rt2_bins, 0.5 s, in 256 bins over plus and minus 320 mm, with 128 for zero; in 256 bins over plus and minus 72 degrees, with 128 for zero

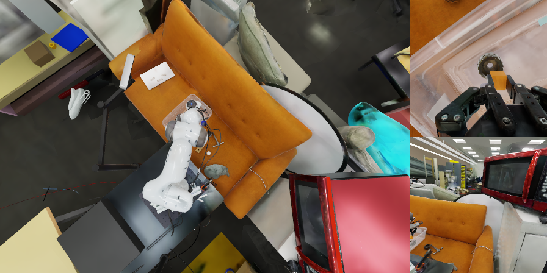R 456 368 103, 1 1 -100, -90 44 -1, 24. Camera 242 -9 1575, 11 12 -99, 75 -67 0

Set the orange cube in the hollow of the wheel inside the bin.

0 130 127 114 128 128 128 255
